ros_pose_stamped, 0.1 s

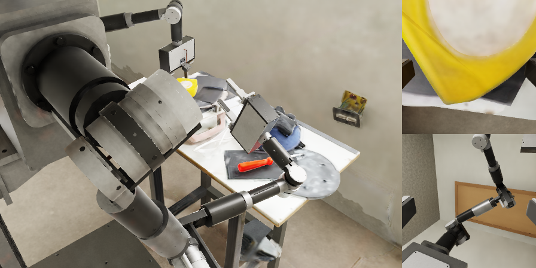R 452 -73 237, 0 93 37, 1 37 -93, 82. L 569 320 49, 0 0 -100, -97 -24 0, 82. Camera -158 -720 795, 49 61 -62, 78 -63 0
right_pose: {position: {x: 0.4515, y: -0.0728, z: 0.2369}, orientation: {x: -0.559, y: -0.004, z: -0.003, w: 0.829}}
right_gripper: {position: 0.0820}
left_pose: {position: {x: 0.5688, y: 0.3199, z: 0.0488}, orientation: {x: 0.787, y: -0.616, z: 0.002, w: 0.001}}
left_gripper: {position: 0.0817}

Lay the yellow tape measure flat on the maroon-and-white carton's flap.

right_pose: {position: {x: 0.4502, y: -0.0697, z: 0.2356}, orientation: {x: -0.561, y: -0.005, z: -0.001, w: 0.828}}
left_pose: {position: {x: 0.5673, y: 0.3197, z: 0.0456}, orientation: {x: 0.787, y: -0.617, z: 0.001, w: 0.002}}
left_gripper: {position: 0.0393}
